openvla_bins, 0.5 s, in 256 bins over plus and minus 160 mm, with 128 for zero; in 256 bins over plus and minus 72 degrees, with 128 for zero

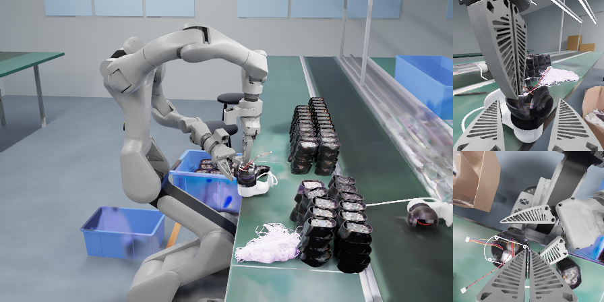R 73 34 1802, -6 93 36, -21 -37 91, 4. L 67 88 1790, 56 50 -66, -82 20 -54, 112. Camera 776, 0 -94 -34

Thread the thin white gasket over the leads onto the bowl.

128 129 129 128 128 129 0 128 128 128 128 128 128 242
